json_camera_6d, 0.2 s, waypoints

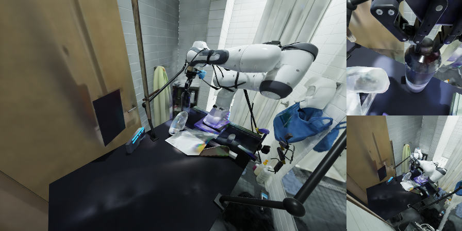R 108 -200 894, -17 78 60, 37 -51 78, 25. Camera 568, 0 -84 -55
{"arm": {"position": [0.108, -0.200, 0.894], "rotation": [-0.911, -0.359, 0.205, 0.374, -0.508, 0.776], "gripper": 0.025}}

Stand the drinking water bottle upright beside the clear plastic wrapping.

{"arm": {"position": [0.109, -0.200, 0.894], "rotation": [-0.910, -0.354, 0.213, 0.378, -0.505, 0.776], "gripper": 0.065}}
